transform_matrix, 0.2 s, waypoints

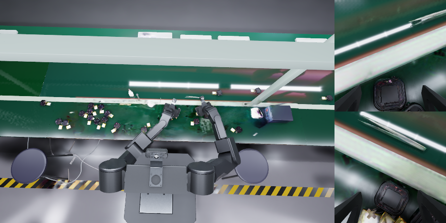R 493 -286 38, 51 27 -82, 47 -88 0, 69. L 487 -87 36, 64 -29 -71, -40 -92 1, 75. Camera 30 -42 1261, 33 0 -95, 3 -100 1
right matrix: 0.724 0.469 0.507 0.493 0.383 -0.883 0.269 -0.286 0.574 -0.001 -0.819 0.038; gripper: 0.069
left matrix: 0.654 -0.399 0.643 0.487 -0.278 -0.917 -0.286 -0.087 0.703 0.008 -0.711 0.036; gripper: 0.075

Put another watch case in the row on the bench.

right matrix: 0.721 0.470 0.509 0.495 0.384 -0.883 0.271 -0.287 0.577 0.000 -0.817 0.039; gripper: 0.070
left matrix: 0.656 -0.394 0.643 0.487 -0.278 -0.919 -0.279 -0.085 0.701 0.004 -0.713 0.035; gripper: 0.076
